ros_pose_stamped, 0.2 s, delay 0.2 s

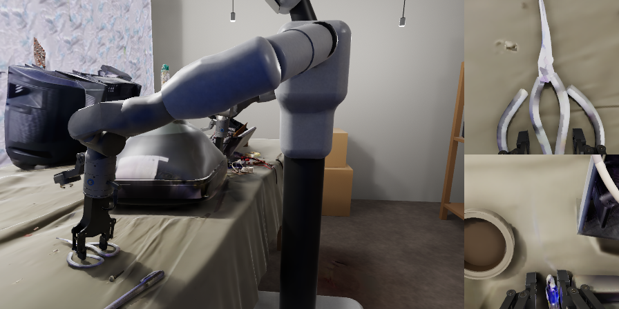R 343 -362 7, 14 -2 -99, -15 -99 0, 20. L 478 430 16, 22 -7 -97, -41 -91 -3, 43. Camera 102 1006 359, 12 -97 -21, -99 -12 0
right_pose: {position: {x: 0.3429, y: -0.3624, z: 0.0072}, orientation: {x: 0.995, y: -0.075, z: 0.073, w: 0.004}}
right_gripper: {position: 0.0204}
left_pose: {position: {x: 0.4779, y: 0.4297, z: 0.0163}, orientation: {x: 0.970, y: -0.213, z: 0.114, w: 0.010}}
left_gripper: {position: 0.0431}

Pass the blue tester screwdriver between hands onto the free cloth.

right_pose: {position: {x: 0.3370, y: -0.3631, z: 0.0072}, orientation: {x: 0.994, y: -0.075, z: 0.073, w: 0.005}}
right_gripper: {position: 0.0192}
left_pose: {position: {x: 0.4781, y: 0.4295, z: 0.0163}, orientation: {x: 0.971, y: -0.212, z: 0.114, w: 0.010}}
left_gripper: {position: 0.0437}
